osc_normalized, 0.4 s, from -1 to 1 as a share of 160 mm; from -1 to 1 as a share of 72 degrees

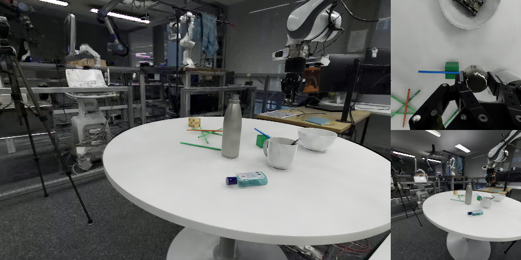R 576 -151 213, -2 1 -100, -91 41 2, 44. Camera 84 629 307, 81 -52 -26, -54 -84 3

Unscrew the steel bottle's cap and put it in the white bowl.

[-0.111, -0.475, -0.350, 0.002, 0.002, -0.250, 0.92]
